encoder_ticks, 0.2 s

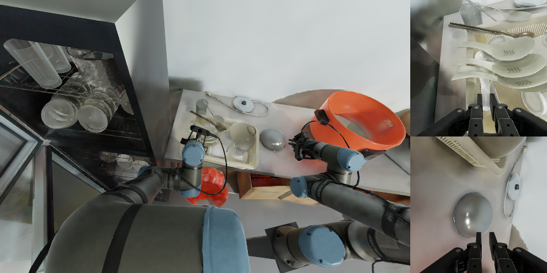R joints -94 -84 -151 9 89 -91, 431 -464 160, 71 -3 -71, 71 -4 71, 16. L joints -103 -105 -132 6 90 16, 523 38 116, 62 -17 -77, -44 -88 -15, 15. Camera 88 148 838, 53 -20 -82, -20 -97 10
983,1091,333,2150,3062,1016,16,872,852,545,2113,3069,2227,15

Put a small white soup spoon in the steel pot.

983,1091,333,2150,3062,1016,16,872,866,549,2084,3071,2228,0
